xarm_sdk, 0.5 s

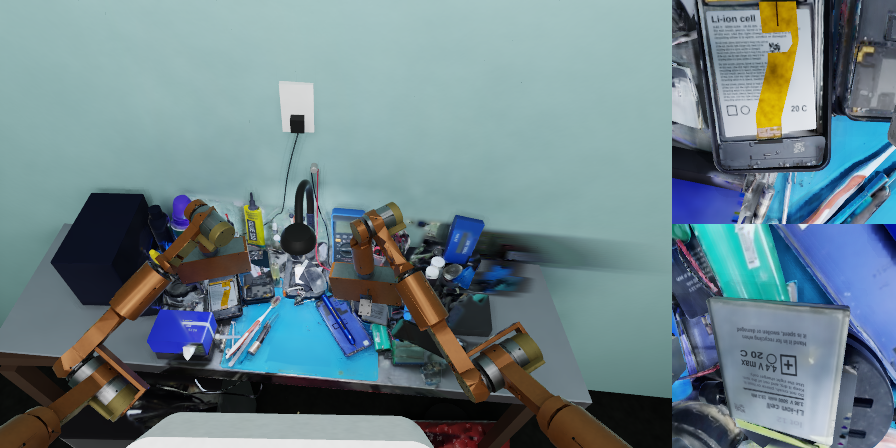R 534 -119 65, -2 -16 -99, 21 96 -16, 84. L 585 244 90, 9 2 -100, 26 -97 0, 84. Camera -15 -23 960, 68 -1 -73, 1 -100 2
right.set_servo_cartesian([534.2, -118.9, 65.3, -170.9, 0.8, 167.7])
right.set_gripper_position(848)
left.set_servo_cartesian([584.6, 244.5, 89.5, 179.8, -5.5, 15.1])
left.set_gripper_position(850)

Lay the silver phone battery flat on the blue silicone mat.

right.set_servo_cartesian([527.5, -119.6, 55.2, -171.0, -3.6, 169.7])
right.set_gripper_position(850)
left.set_servo_cartesian([584.3, 244.2, 89.5, 179.8, -5.4, 15.1])
